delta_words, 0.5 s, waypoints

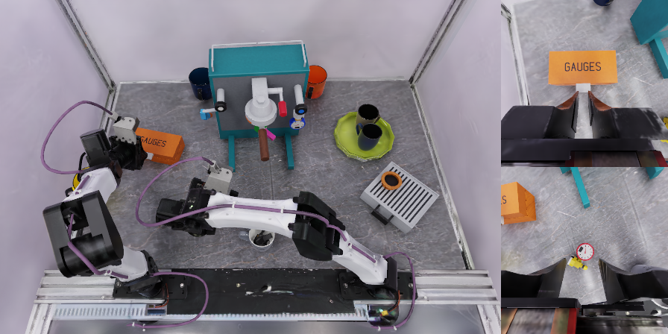R -127 858 367, 10 67 73, 95 16 -28, 70. L -357 858 536, 21 57 79, 97 0 -25, 17. Camera 952, -2 87 49, 100 2 0

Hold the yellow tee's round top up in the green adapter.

R right 4 down 38 away 14 tipaway 2 ccw 1 tipleft 1 close 10 L close 1
